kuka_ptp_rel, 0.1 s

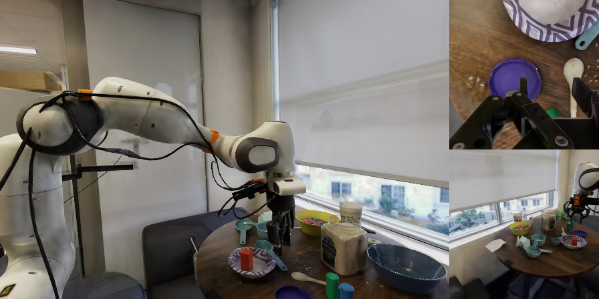R joints -5 1 -4 -112 -1 115 55, 563 -98 118, 3 -1 -100, 89 45 2, 54. Camera 166 -554 439, 44 89 -7, 89 -45 -3

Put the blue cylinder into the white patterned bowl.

PTP_REL {A1 -1.35, A2 2.99, A3 -0.65, A4 3.94, A5 0.62, A6 -0.92, A7 -1.64}
GRIP(58.4)
